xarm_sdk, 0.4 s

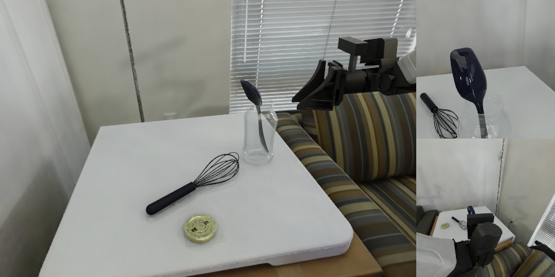R 545 -114 165, 70 71 -8, 71 -70 -3, 46. Camera 244 468 431, 64 -57 -51, -68 -73 -3
arm.set_servo_cartesian([544.5, -114.2, 165.1, -160.8, -85.4, 26.3])
arm.set_gripper_position(525)

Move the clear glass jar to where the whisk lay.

arm.set_servo_cartesian([546.5, -111.9, 172.6, -168.6, -85.5, 34.1])
arm.set_gripper_position(532)
